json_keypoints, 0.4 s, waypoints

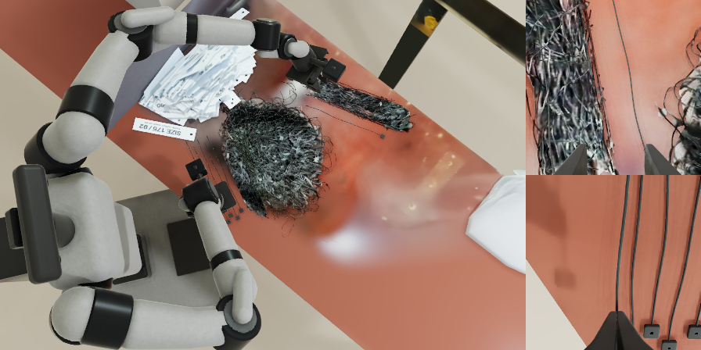R 235 38 46, 0 2 -100, 97 22 1, 0. L 565 268 112, 38 -43 -82, -74 -67 1, 28. Camera 312 -140 1368, 5 17 -98, 97 -23 0
{"right": {"points": [234.7, 36.2, 166.4, 225.2, 35.8, 46.3, 245.0, 40.3, 46.4]}, "left": {"points": [519.8, 320.4, 209.9, 547.3, 252.2, 112.0, 583.0, 284.7, 111.3]}}

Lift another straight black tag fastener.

{"right": {"points": [323.5, 34.0, 216.4, 315.1, 30.1, 96.3, 333.8, 37.1, 96.5]}, "left": {"points": [441.9, 294.7, 222.0, 468.5, 227.6, 123.0, 505.0, 261.1, 122.5]}}
